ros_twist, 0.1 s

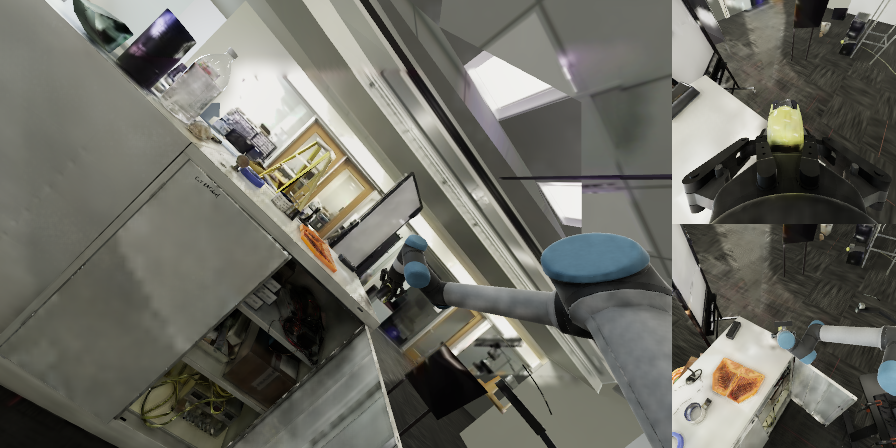R 667 -528 95, -4 -64 -77, -100 7 0, 41. Camera 421 432 184, 59 -81 -5, -53 -43 73

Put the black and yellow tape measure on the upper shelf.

twist: {linear: {x: 0.016, y: 0.093, z: -0.017}, angular: {x: -0.13, y: 0.11, z: 0.10}}
gripper: {position: 0.002}
